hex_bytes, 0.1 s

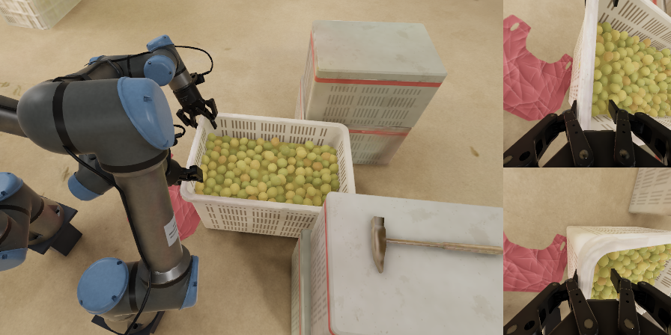R -154 789 720, 38 88 -28, 92 -40 0, 57. L -181 784 498, 36 88 32, 92 -38 0, 56. Camera 1073, 0 82 57, 100 0 0

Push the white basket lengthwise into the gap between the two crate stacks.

80F7C07FE81A8077F95B37FA7C280B8177FE8035BB
